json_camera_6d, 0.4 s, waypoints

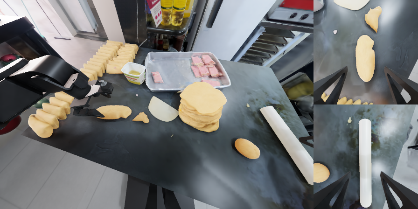R 529 120 290, -1 14 99, 100 1 1, 71. L -213 4 361, 26 49 83, -1 87 -50, 90. Base. Camera 395, 0 -50 -87
{"right": {"position": [0.529, 0.120, 0.290], "rotation": [0.008, -0.990, 0.142, 1.000, 0.008, 0.005], "gripper": 0.071}, "left": {"position": [-0.213, 0.004, 0.361], "rotation": [0.965, -0.121, -0.233, -0.013, 0.865, -0.501], "gripper": 0.090}, "base": [0.000, 0.000, 0.000]}

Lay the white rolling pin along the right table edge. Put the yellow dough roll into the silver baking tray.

{"right": {"position": [0.526, 0.116, 0.311], "rotation": [0.019, -0.995, 0.093, 1.000, 0.019, 0.004], "gripper": 0.072}, "left": {"position": [-0.215, 0.009, 0.377], "rotation": [0.968, -0.116, -0.221, -0.004, 0.878, -0.479], "gripper": 0.090}, "base": [0.000, 0.000, 0.000]}
